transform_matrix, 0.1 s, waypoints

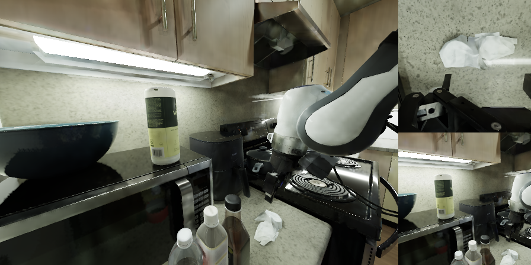R 430 -13 134, 17 -1 -99, 0 100 -1, 87. Camera 258 408 420, 81 -57 -15, -58 -81 -5
matrix: -0.986 0.000 0.168 0.430 -0.001 1.000 -0.008 -0.013 -0.168 -0.009 -0.986 0.134; gripper: 0.087

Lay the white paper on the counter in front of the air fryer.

matrix: -0.985 -0.002 0.172 0.432 -0.003 1.000 -0.007 -0.013 -0.172 -0.007 -0.985 0.135; gripper: 0.088
